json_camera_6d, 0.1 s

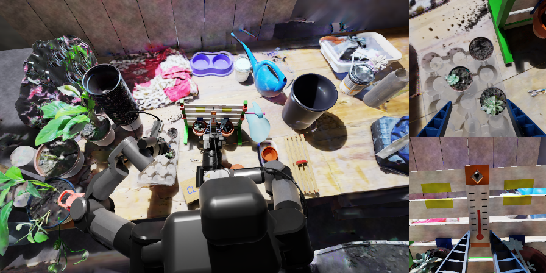R 41 -63 1096, 3 -92 40, 100 3 -1, 25. L -201 38 1063, 13 -11 99, 97 20 -10, 68. Camera 1137, -2 -39 -92
{"right": {"position": [0.041, -0.063, 1.096], "rotation": [0.003, -0.396, -0.918, 1.000, 0.026, -0.008], "gripper": 0.025}, "left": {"position": [-0.201, 0.038, 1.063], "rotation": [0.187, -0.973, -0.132, 0.974, 0.201, -0.104], "gripper": 0.068}}

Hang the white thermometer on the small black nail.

{"right": {"position": [0.041, -0.064, 1.096], "rotation": [0.003, -0.396, -0.918, 1.000, 0.028, -0.008], "gripper": 0.000}, "left": {"position": [-0.201, 0.038, 1.063], "rotation": [0.188, -0.973, -0.132, 0.974, 0.202, -0.103], "gripper": 0.068}}
